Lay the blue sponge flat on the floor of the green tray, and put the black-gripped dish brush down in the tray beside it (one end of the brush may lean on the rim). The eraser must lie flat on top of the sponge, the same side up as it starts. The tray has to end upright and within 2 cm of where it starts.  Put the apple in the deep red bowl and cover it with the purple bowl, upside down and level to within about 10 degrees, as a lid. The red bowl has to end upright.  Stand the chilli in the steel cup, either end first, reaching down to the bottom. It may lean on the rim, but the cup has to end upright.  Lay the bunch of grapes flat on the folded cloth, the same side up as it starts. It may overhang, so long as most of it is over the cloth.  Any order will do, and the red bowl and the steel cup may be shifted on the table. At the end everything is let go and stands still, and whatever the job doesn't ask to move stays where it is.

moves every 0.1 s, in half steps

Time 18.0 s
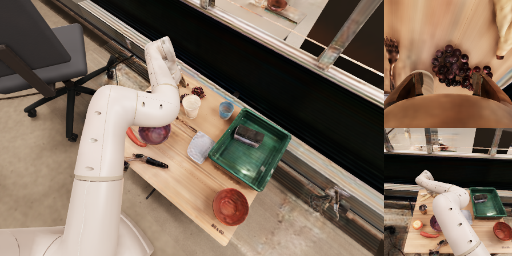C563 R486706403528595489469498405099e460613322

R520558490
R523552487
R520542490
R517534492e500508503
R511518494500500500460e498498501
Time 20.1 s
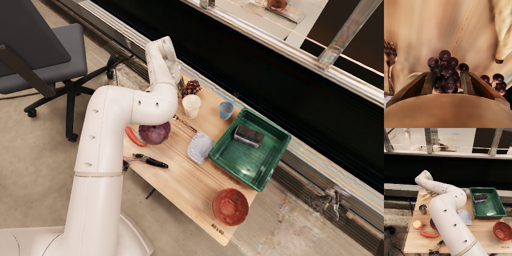C563 R485703405527595487468496405056e457613324

R479356519
R488354494e485390474
R495360474e493374458
R511394436506488498490
R521436403504478499490
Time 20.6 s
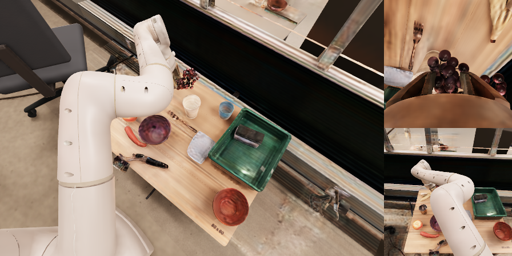C563 R482679395528595489475496403056e458589313

R541462376504480499490
R551470375507484500490
R551478373504486499490
R551482373503486498490
R548484372503484498490
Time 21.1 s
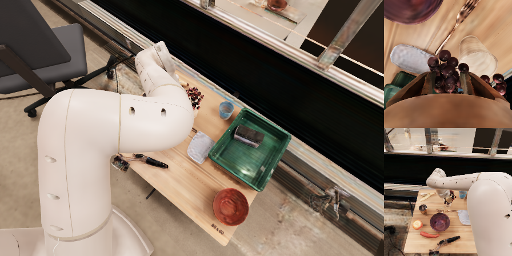C563 R490678362528596495493496400056e471570284

R548486372504484499490
R551500375503484498490
R551512375505482496490
R542544394503486498490
R542568407502492496490
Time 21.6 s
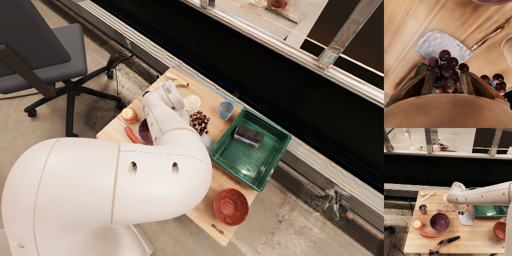C563 R499687332530595501510498400056e477563262

R528582441
R520586464
R512568486
R508552491
R506522501
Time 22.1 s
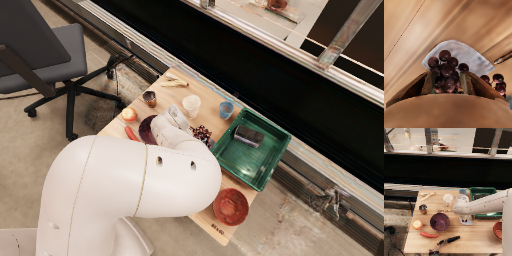C563 R502704325530595501510498401056e482569264

R504504502e508508497
R504494505e505502491
R506494505
R506492505
R505492506
